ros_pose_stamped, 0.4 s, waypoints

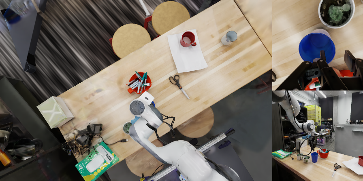R 532 37 131, -5 -11 -99, 45 88 -12, 41. Camera 544 82 1439, 7 -5 -100, -55 -83 0
pose: {position: {x: 0.5320, y: 0.0373, z: 0.1309}, orientation: {x: -0.234, y: -0.971, z: 0.057, w: 0.011}}
gripper: {position: 0.0410}

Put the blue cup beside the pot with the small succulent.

pose: {position: {x: 0.5418, y: 0.0387, z: 0.1287}, orientation: {x: -0.226, y: -0.973, z: 0.052, w: 0.010}}
gripper: {position: 0.0404}
